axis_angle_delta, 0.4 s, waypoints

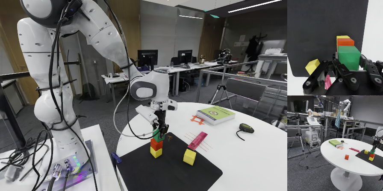R 415 -159 141, -2 1 -100, -5 100 1, 51. Camera 113 -578 575, 43 82 -37, 88 -48 -3

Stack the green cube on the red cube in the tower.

position: -0.8 0.1 0.6; rotation: -0.19 -0.53 0.83 1.9; gripper: 1.1
